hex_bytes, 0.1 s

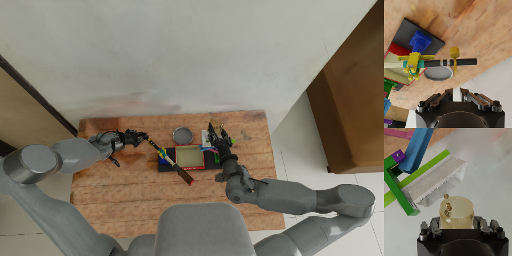R 106 952 480, -20 23 95, -82 -58 -3, 60. L -218 1091 501, 50 72 49, -70 0 72, 16. Camera 1272, 0 90 44, 100 0 0

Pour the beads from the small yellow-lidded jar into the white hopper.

8098197E87CE7957ABC88800800800800800800D2C
